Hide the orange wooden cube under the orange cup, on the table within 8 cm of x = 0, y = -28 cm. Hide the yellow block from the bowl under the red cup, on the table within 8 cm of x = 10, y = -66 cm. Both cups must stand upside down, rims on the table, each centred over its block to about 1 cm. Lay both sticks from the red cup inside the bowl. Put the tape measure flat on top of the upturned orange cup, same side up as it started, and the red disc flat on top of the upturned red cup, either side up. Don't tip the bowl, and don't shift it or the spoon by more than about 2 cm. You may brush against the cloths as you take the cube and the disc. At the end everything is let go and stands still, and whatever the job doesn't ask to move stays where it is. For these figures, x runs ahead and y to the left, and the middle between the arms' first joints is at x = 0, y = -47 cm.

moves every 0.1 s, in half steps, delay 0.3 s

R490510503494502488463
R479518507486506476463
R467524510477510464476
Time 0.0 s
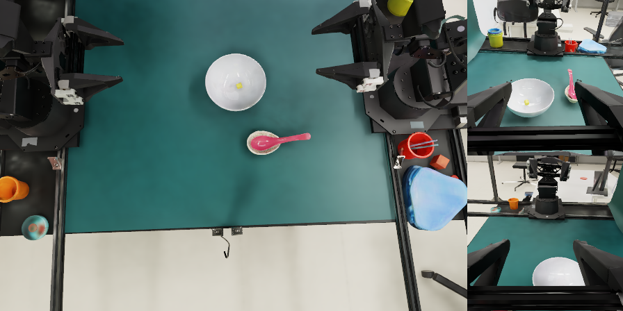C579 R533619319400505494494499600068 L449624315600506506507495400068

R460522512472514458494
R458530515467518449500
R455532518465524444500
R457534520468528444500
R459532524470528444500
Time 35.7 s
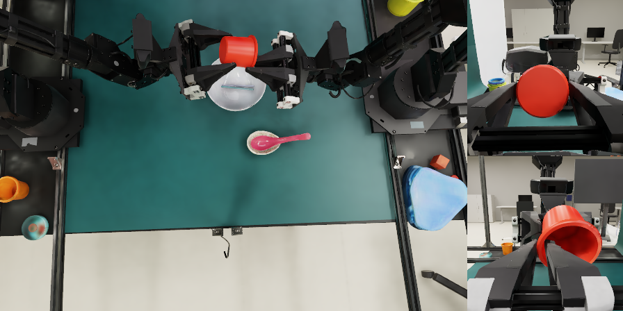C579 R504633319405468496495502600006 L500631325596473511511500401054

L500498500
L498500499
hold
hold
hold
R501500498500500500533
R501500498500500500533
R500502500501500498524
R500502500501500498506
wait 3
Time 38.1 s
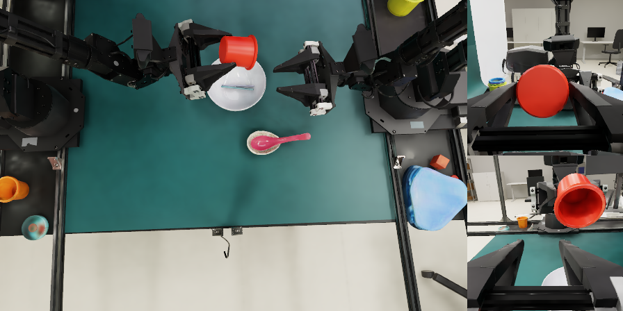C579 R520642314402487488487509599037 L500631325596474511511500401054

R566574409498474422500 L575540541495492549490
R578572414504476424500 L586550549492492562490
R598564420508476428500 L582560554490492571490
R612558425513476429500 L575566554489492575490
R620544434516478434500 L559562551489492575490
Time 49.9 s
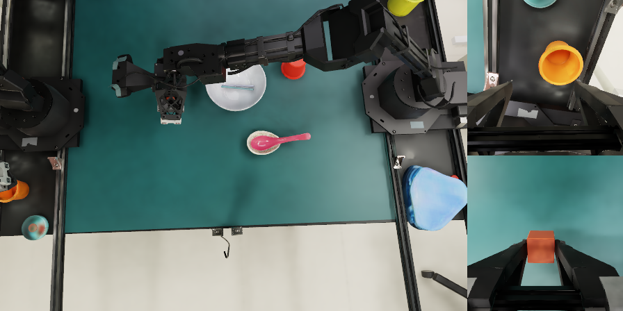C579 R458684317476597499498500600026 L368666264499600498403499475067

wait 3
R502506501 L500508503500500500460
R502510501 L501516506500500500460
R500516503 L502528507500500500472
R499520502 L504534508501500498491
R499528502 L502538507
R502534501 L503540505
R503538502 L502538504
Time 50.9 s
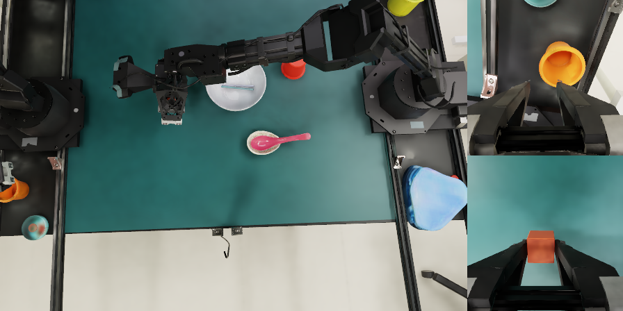C579 R458685317476597499498500600026 L369669265499600498403499475027

R503542502 L500536503
R503542502 L502536504
R506544502 L502534501
R506538502 L500530500
R506532502 L500526497
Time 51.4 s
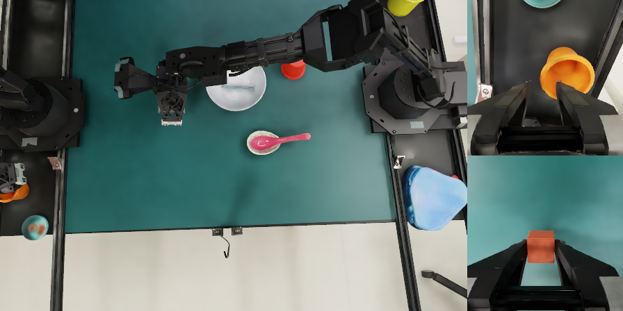C579 R458687317475597499498500600026 L369677265499600499403499475027

R506530502 L501516498
R506528502 L500506500
R506528502
R506528502
R503520502
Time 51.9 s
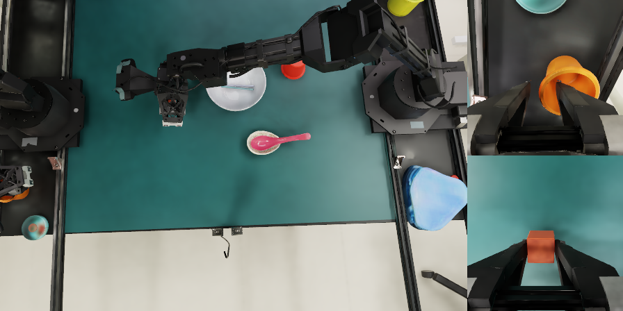C579 R458688317475597499498500600026 L369682265500600498403499475027

R502512501
R500506500
hold
hold
hold
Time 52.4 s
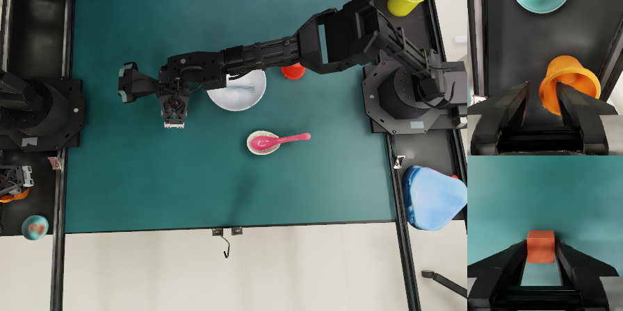C579 R459692317477597499498500600026 L369682265500600499403499475027

hold
R497500500500498500540 L502500501500498500473
R497500500500498500540 L501500498499498502473
R498498499500500500532 L500500500500500500487
R498494499499500502512 L500500500500500500495
R498496499 L501500498500500500495
R497494500 L500500500500500500495
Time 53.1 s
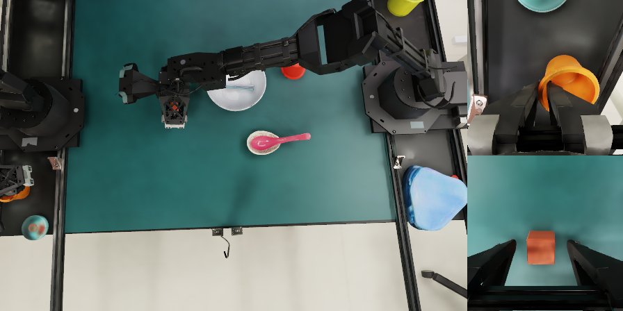C579 R459692317477597499498500600059 L369682265500600499403499474006

R498494499
R500496500
R500484500 L500482500
R503472502 L500464500
R509450502501500506500 L502440497
R510432503500500513500 L504424488496498502495
R516418505502500527500 L522424479492488501495
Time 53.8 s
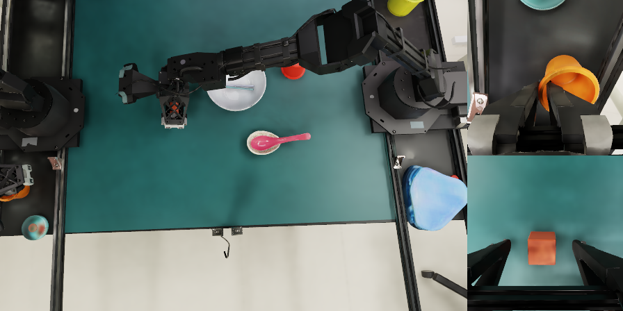C579 R459692317477597499498501600066 L369681266500600500403500474006

R522418507502500537500 L540428475487478500495
R528418507502500552500 L575444470481464498495
R533422506502500562500 L598456465477456497495
R537424501500500571500 L628472466471446492495
R540422498498498574500 L646480467466440489495
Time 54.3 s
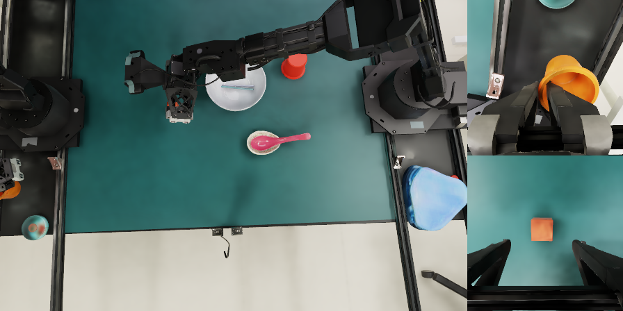C579 R462680317461592499498500600066 L373668265500600497406498466006

R548422494496496576500 L657484478464440484495
R552420492495496575500 L660488493465444480495
R562414485493492573500 L659490510468448475495
R573412481495490572500 L657490524471450472495
R586410484493490571500 L654488537472454468495
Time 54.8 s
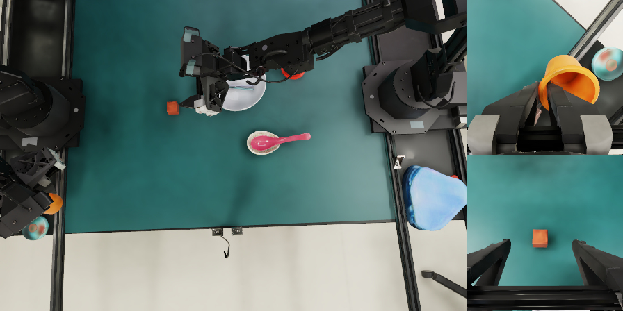C579 R468661318418558498498499600066 L403664259512597477428493431006

R596410484493490571500 L652484545473456463495
R599418486492492565500 L647480559476458459495
R595430488491492557500 L643476567478460457495
R586448491493494545500 L636470579483462451495
R575462492493494535500 L632464588483462446495
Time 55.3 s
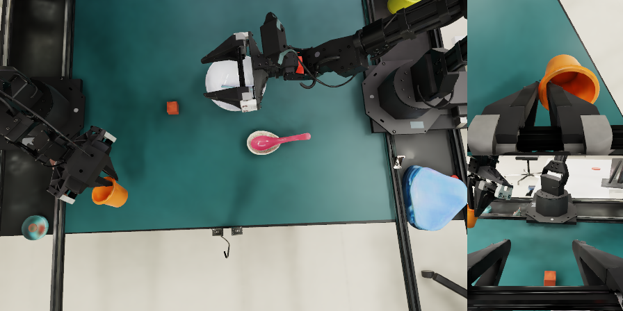C579 R485637315401504491491501600066 L437662266545583468456489411005

R546486493496496518500 L620454596486466440495
R522510494 L612448600489468436495
R507522495 L597440606493468431495
R504526495499498494500 L583434608495468428495
R502526497499498494500 L561430604501472424495
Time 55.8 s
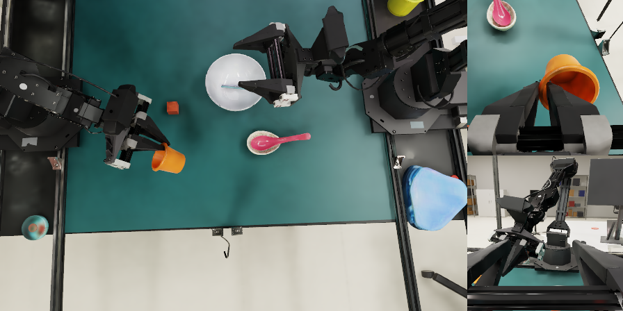C579 R500622314405471488487501599066 L466656285580555477479490403005

R502528494501498493500 L545426599503474421495
R500524497498498493500 L520430584505478425495
R500518497 L505432572507482429495
R500512500 L491444554508486441495
R500504500 L485454542507488449495
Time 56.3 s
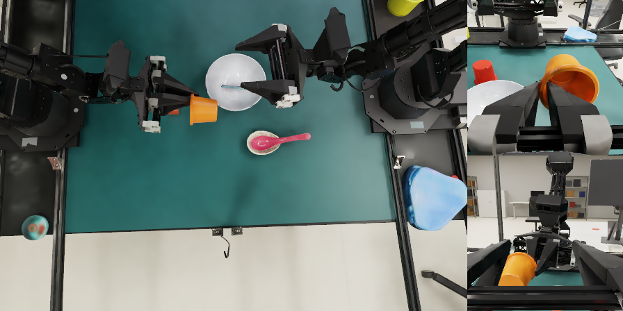C579 R500623314405471488487502599066 L482643308600504497498495400005

L487470523505492468495
L493482509504496485495
L498490506
L499494504
L499494504
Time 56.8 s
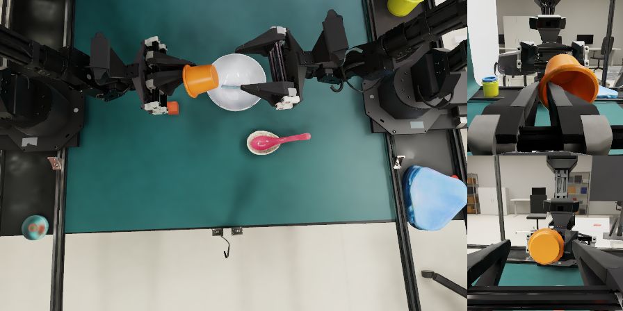C579 R500625313405473487486503599066 L481635317595468506506500400005

L499494502
L500494503
L500496503
L500496500
L499496502
hold
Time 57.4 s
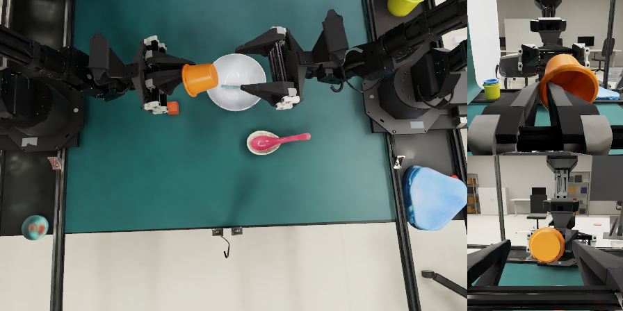C579 R500625313405473487486503599066 L481634318594467506506500400005

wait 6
R486504499502502501500
R472508501
R456508498500504503500
R447506497501506506500
R447506497501504506500
R451504495
R457502494
R461500495
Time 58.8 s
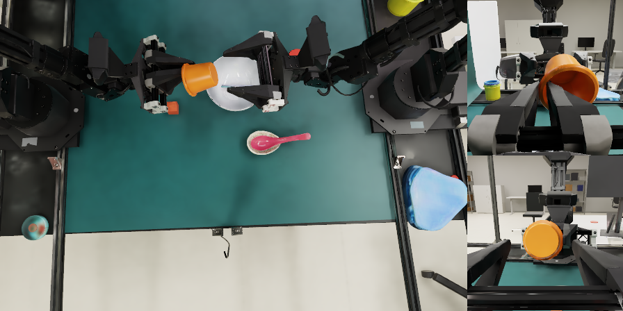C579 R493629314404474490489503599066 L481634318594467506507501400005

R467498494
R471496495
R481492495
R490490497
R495488496
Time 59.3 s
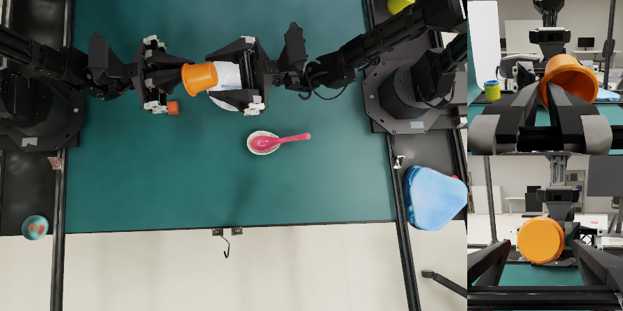C579 R485632313404473490489503599066 L481634318594467506507501400005

R497488498
R497488498
R495488496
R497490498
R498492499
R500496497
R500496497
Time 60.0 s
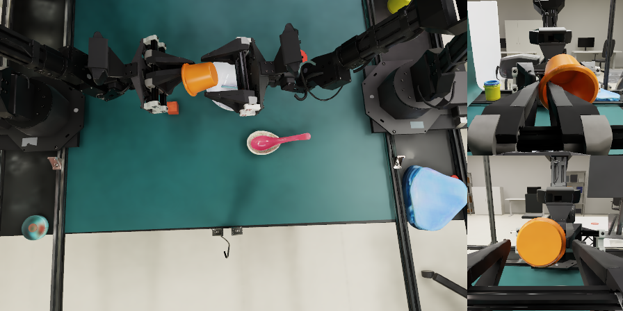C579 R483632313404473490489502599066 L481634318594467506507501400005

hold
hold
hold
R500498503500502500465
R500500503500502500465
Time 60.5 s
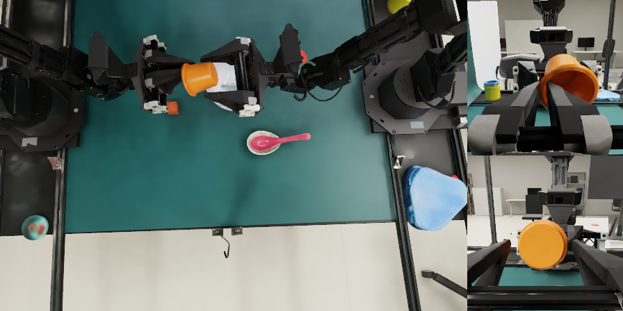C579 R483631312404472490489502599066 L481634318594467506506501400005

R500498500500500500477
R502498501500500500483
R502498501500500500483
R499498502500500500483
hold
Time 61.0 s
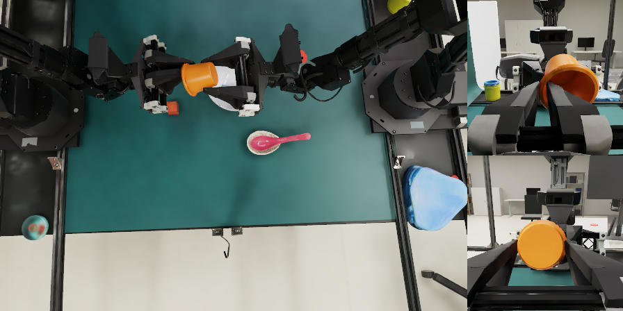C579 R483631313404472490489502599048 L481634318594467506506501400005

hold
hold
hold
L502502501500500500540
L501500498500500500540
L500500500500500500530
L501502498500500500511
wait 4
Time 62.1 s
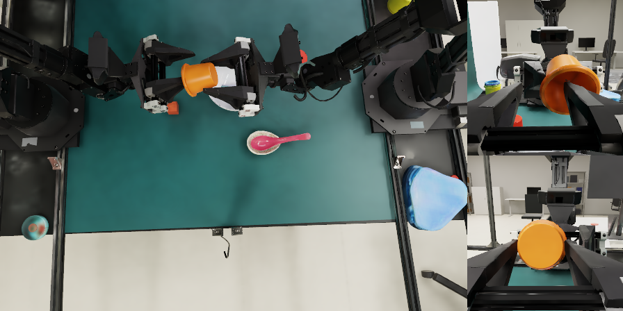C579 R483631312404473490489502599048 L480634318594466506507500400044

L488504499
L477510497
L454516494
L439518490
L433520473497508508500
L433518455493514512500
L444520426490526523500
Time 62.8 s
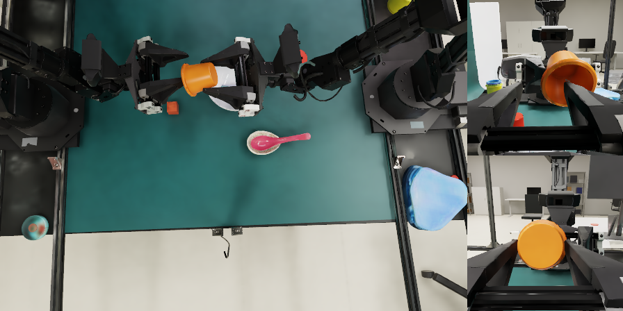C579 R483631312404472490489502599048 L476635318594466507507501400044

L455524401487534533500
R494508501501502493490 L466532377484542543500
R488514503501502488490 L476540362483548550500
R472528506503504474490 L472550357488548557500
R463542509504506462490 L468550356493546558500
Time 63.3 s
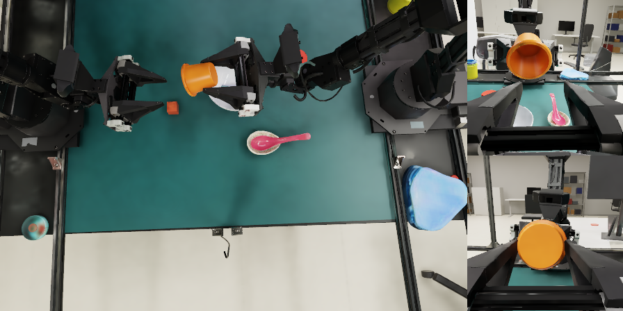C579 R483631313404473490489502599048 L464639301598483490488492401044

R453560514505506445490 L454548357496544558500
R448570515506506434490 L445550363498542557500
R457572520507508427490 L431552370504538556500
R467570523506508424490 L424554377510536556500
R484558520504506424490 L409554386514534557500
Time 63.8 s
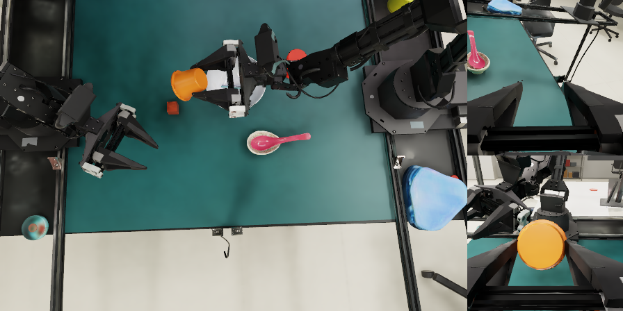C579 R476641314400501492492502600048 L456649273589520459464475410044

R495548519504504424490 L402556395517532556500
R510532516501502427490 L392558408524528557500
R520522513500502432490 L383558416529526553500
R525516510497502442490 L373554431539522551500
R527512508498500450490 L369550443545526543500
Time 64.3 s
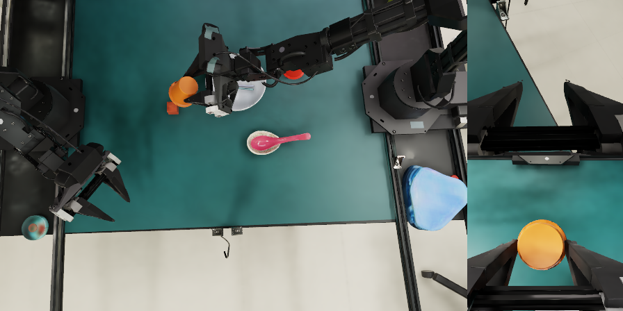C579 R471657316417556497497500600048 L437662248557558442455463419044

R515508507499500469490 L364544462553524539500
R505506507500500487490 L361538473556518539500
R499504507 L365526488558514533500
R498504506 L372518499559512526500
R498506506 L393506507552510518500
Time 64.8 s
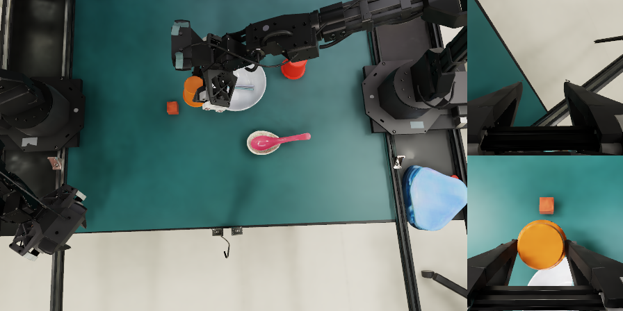C579 R477659317442582497497502600048 L407674235519589459455471416044

R498504506 L412500512546508513500
R498504506 L450496509528504507500
R498502506 L479496501512500501500
L497496498
L500496497
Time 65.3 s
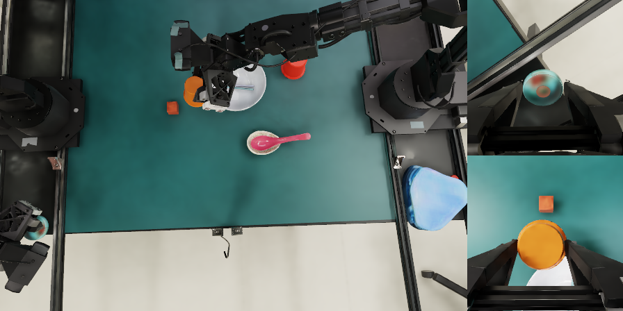C579 R477660317443582497497502600048 L383677235500600496450496413044

L500496497
L500496497
L500496497
hold
hold
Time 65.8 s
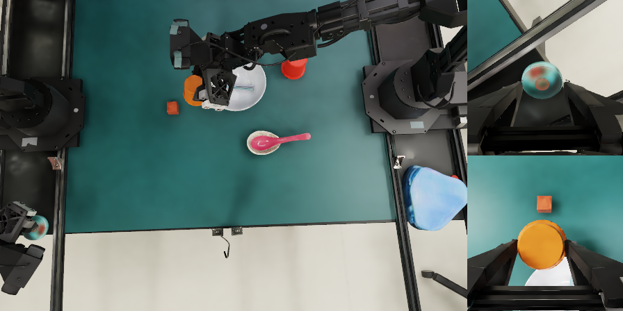C579 R476660318443582497497502600048 L381677235500600499451499413044

hold
hold
R486510499 L498514506500500500523
R474522497 L495530509500500500523
R457536497503500500490 L493546515500502500513
R442544496 L494558521
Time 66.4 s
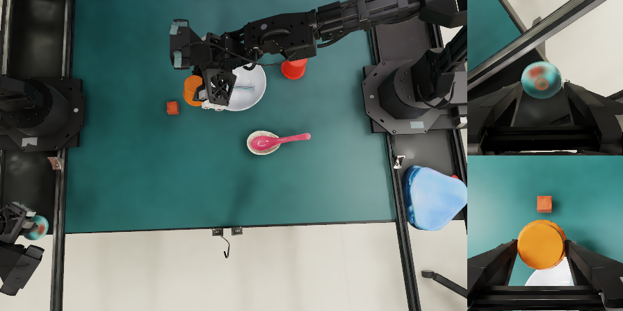C579 R476660318443582497497502600048 L381677235500600499451499413049

R435550492 L492556519
R432552493 L491550518
R445552492502500501490 L487540520
R458548492 L482532524
R475540490 L480524520
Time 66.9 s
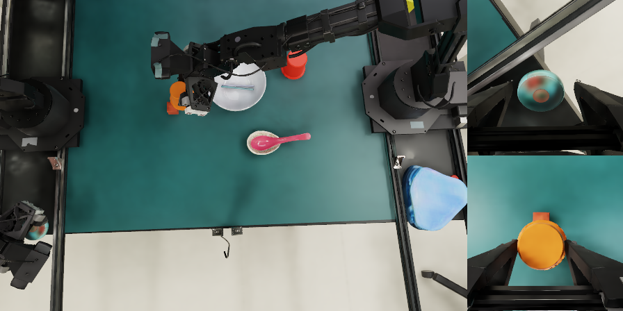C579 R465670318444583498497501600048 L380685236500600497450498413067

R486534489 L482518516
R495526491 L489514514
R502534491 L495510513
R505530491 L499508514
R507528491 L499508514
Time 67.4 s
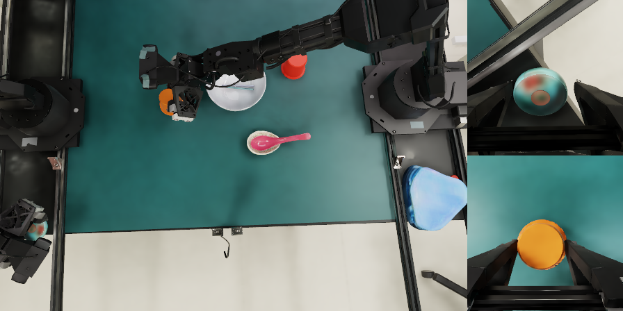C579 R458681318443582499498500600048 L376690237500600497450498413067

R505524491 L500506513
R500520490 L500506513
R502512491 L500504510
R503512490 L499502504
R507512491
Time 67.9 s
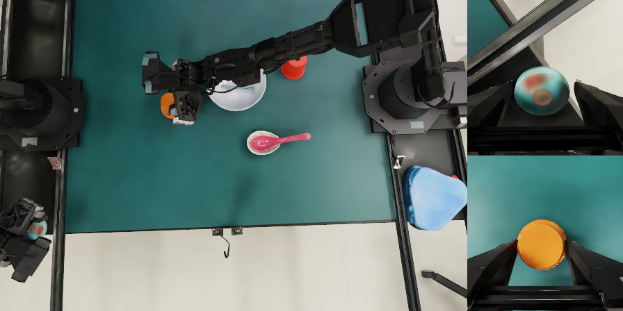C579 R457685318443582499498500600048 L376691238500600498450498413067

R507512491
R507512491
R507512491
R507512491
R507512491
R507512491501500498515 L500500500502500501477
R507512491501500498515 L500500500500500500477
R507510491500498497511 L500500500500500500485
R505500491 L501500498500500500485
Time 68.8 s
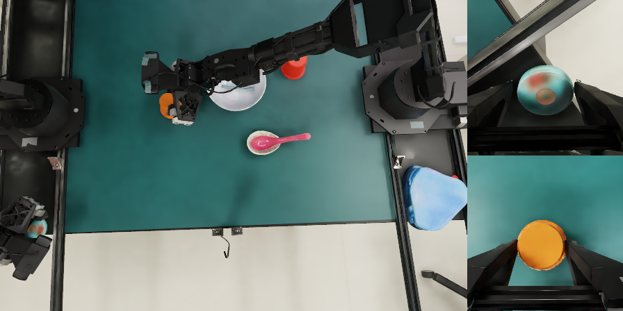C579 R457686318443582499498500600049 L376691239500600499450499413063

R502498494 L500500500500500500485
R502498497
R500496497
R503484500 L500482500
R506470502 L500466500
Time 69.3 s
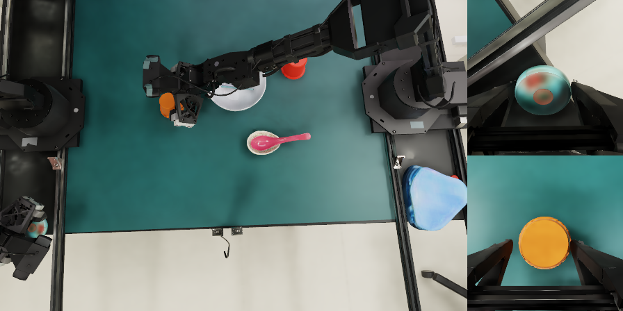C579 R457687317444583499497500600061 L376691239500600499450499413060

R508448499 L505444497
R508430499 L512428491497498500490
R521422486500498503500 L536428493494492501490
R537424473499494502500 L558432497496488499490
R559436450500490497500 L592448506497480500490
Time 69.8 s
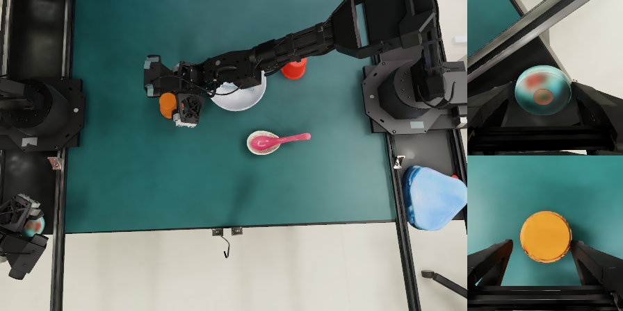C579 R459685317445584499497500600061 L376686240500600501450501413060

R577448434501486496500 L613462515497478500490
R597460416501480496500 L632476532497472500490
R608470407501476493500 L640482541497470500490
R614476406501474493500 L639484556497470500490
R618480407501474493500 L636484566497472500490
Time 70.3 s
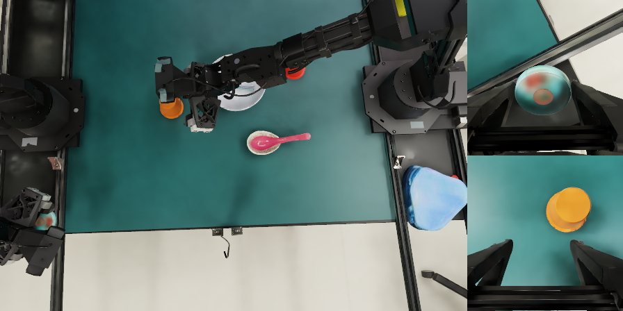C579 R472675308448586495490500600061 L392677244499600502459502409060

R621484410499472494500 L629484578496472499490
R623488411502470494500 L622484588497472498490
R624490416501470496500 L613482599497472498490
R630494419501468496500 L607480607495476496490
R632496425501466496500 L597480616495476496490
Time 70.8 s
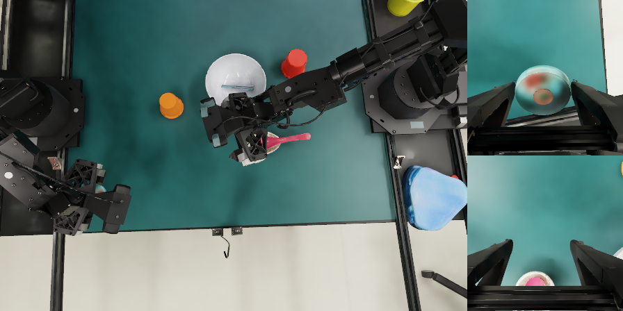C579 R498672287456589486470500595061 L421676259497600503478502402060

R632496428501464496500 L588480625497476495490
R635500435501462496500 L576478630495478493490
R640502442502462497500 L568478637496482492490
R643504450502460497500 L555476634496482492490
R645506454502458497500 L545476627497484490490
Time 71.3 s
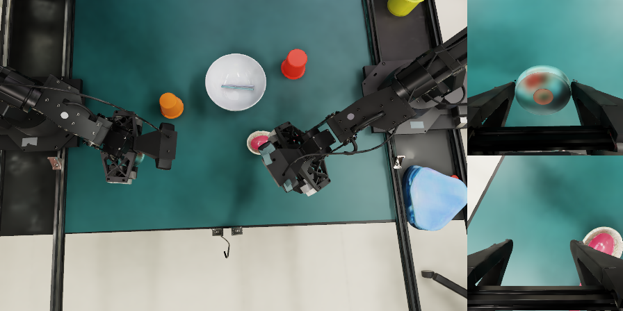C579 R527670269463590476446501584061 L441674285496600501495501400060

R647508465502454497500 L534478606499488492490
R649510472502454497500 L528480591499490492490
R650512483502452497500 L519484553501494493490
R653512490501448498500 L515488527499496494490
R653514503501446498500 L512490507
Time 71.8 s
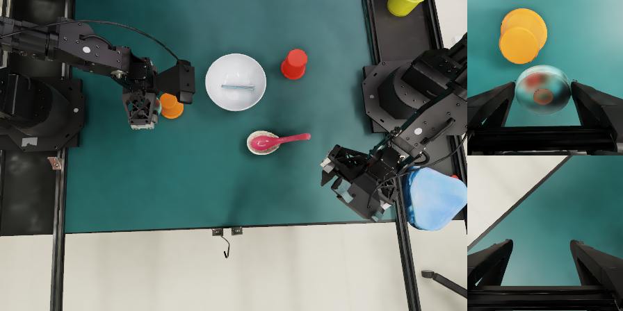C579 R559669258474590466421501562061 L449671312499600499506500400060

R652514510501444498500 L512492504
R651514521501440498500 L512492504
R649516533500438500500 L512492504
R645516548500436500500 L509492505
R642514555498434499500 L506496502
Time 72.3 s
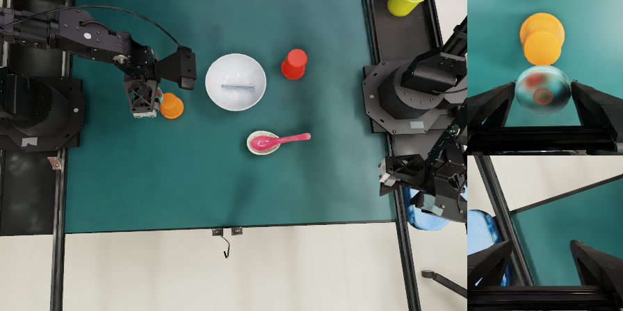C579 R594670257490589456403502525061 L450671317500600499507499400060

R627516561500436500500 L504496501
R616516566500438500500
R593516560502448501500
R575516556502456501500
R541514535503474502500
